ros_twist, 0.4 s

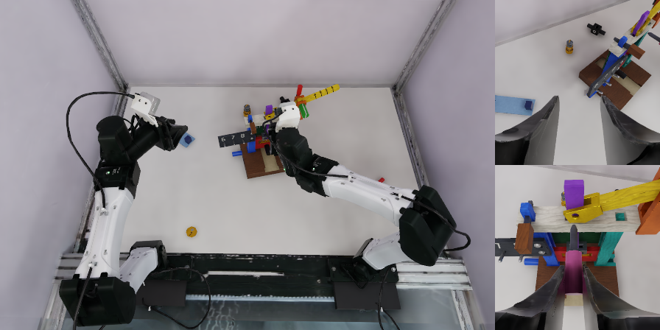R 350 -42 238, 94 22 -27, 22 -97 0, 16. L 318 229 320, 82 -55 -14, -54 -83 12, 37. Camera -185 27 990, 49 1 -87, 1 -100 -1

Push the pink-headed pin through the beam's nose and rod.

right_twist: {linear: {x: 0.001, y: 0.000, z: -0.001}, angular: {x: 0.00, y: 0.00, z: 0.00}}
right_gripper: {position: 0.000}
left_twist: {linear: {x: 0.000, y: 0.000, z: 0.000}, angular: {x: 0.00, y: 0.00, z: 0.00}}
left_gripper: {position: 0.037}
